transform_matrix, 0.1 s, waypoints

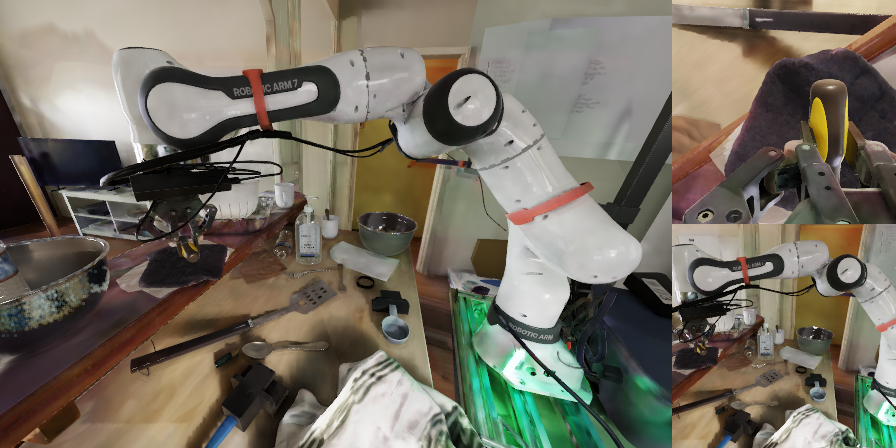R 707 270 231, 5 -3 -100, 43 90 0, 27. Camera 255 544 473, 35 -86 -38, -92 -39 4
matrix: -0.900 0.432 0.055 0.707 0.432 0.902 -0.028 0.270 -0.062 -0.002 -0.998 0.231; gripper: 0.027

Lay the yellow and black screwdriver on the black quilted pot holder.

matrix: -0.901 0.429 0.064 0.715 0.429 0.903 -0.022 0.272 -0.067 0.008 -0.998 0.198; gripper: 0.000
